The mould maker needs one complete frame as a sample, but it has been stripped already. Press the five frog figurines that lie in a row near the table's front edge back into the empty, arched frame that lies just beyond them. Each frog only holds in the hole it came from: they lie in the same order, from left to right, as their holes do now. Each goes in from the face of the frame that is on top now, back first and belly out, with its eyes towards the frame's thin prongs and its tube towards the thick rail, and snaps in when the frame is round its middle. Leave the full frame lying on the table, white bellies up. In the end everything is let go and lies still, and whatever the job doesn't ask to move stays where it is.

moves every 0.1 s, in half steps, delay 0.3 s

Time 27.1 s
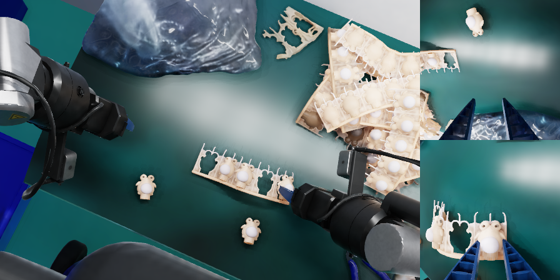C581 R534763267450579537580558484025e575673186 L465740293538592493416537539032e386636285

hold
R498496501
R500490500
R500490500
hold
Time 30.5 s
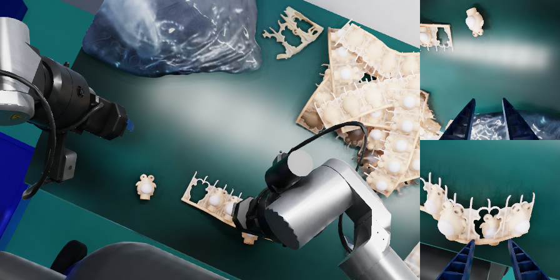C581 R519758248479597489595518476039e570675206 L465740293538592493416537539032e386636285

hold
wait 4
R505480504
R509458506
R512454514498530497500
R510460515496562493500
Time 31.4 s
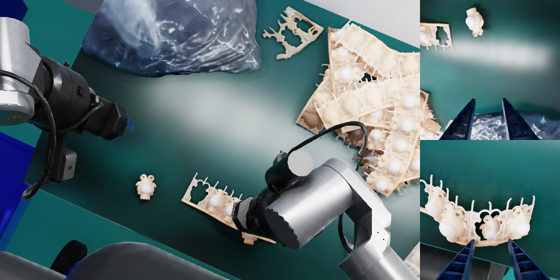C581 R519758249479597489595518476039e570675206 L465740293538592493416537539032e386636285

R506476508492578496500
R502488506491586497500
R499496506492588498500
R493498504491588501500
R494502502489588502500
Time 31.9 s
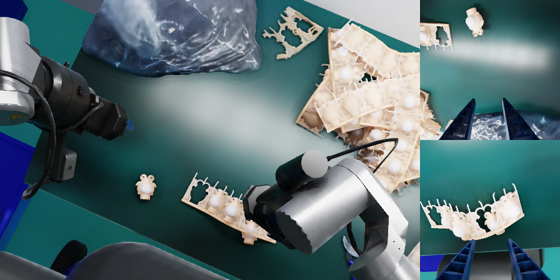C581 R521750251478597494574513433039e571675202 L465740293538592493416537539032e386636285

R493504504491588504500
R493502504490582507500
R494502502491576508500
R497500502494556506500
R496498501496536505500e490504485
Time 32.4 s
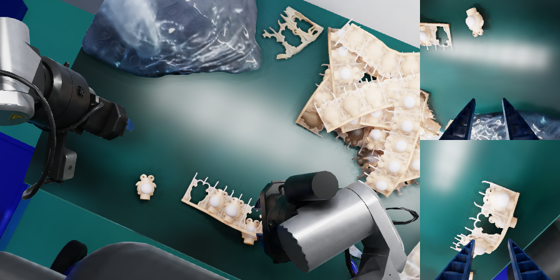C581 R520750253477597505500505400039e564681191 L465740293538592493416537539032e386636285

R498496501497518502500e502498496
hold
hold
hold
R501508504500498500537
